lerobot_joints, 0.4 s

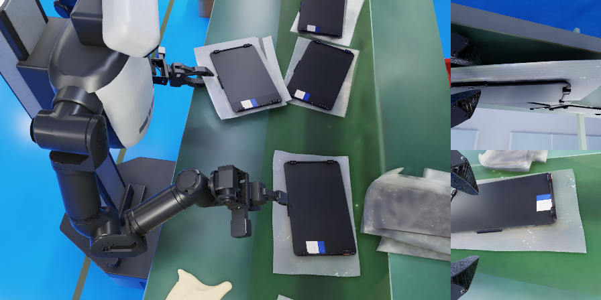R joints -6 -23 25 -120 -111 -27 -74, 478 -151 121, 53 18 -83, -84 -6 -55, 86. L joints 64 22 -1 -118 126 -24 -28, 189 404 39, 88 32 -35, 33 14 93, 33. Camera 404 -660 1242, -7 52 -85, 99 14 0
{"right_j1.pos": -6.3, "right_j2.pos": -23.0, "right_j3.pos": 24.7, "right_j4.pos": -120.0, "right_j5.pos": -110.8, "right_j6.pos": -26.6, "right_j7.pos": -73.9, "right_grip.pos": 93, "left_j1.pos": 63.8, "left_j2.pos": 21.9, "left_j3.pos": -0.8, "left_j4.pos": -118.0, "left_j5.pos": 126.2, "left_j6.pos": -24.4, "left_j7.pos": -28.1, "left_grip.pos": 36}

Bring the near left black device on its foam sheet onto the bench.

{"right_j1.pos": -6.3, "right_j2.pos": -23.0, "right_j3.pos": 24.7, "right_j4.pos": -120.0, "right_j5.pos": -110.8, "right_j6.pos": -26.6, "right_j7.pos": -73.9, "right_grip.pos": 92, "left_j1.pos": 57.0, "left_j2.pos": 18.3, "left_j3.pos": -3.1, "left_j4.pos": -105.1, "left_j5.pos": 124.2, "left_j6.pos": -19.8, "left_j7.pos": -47.2, "left_grip.pos": 0}
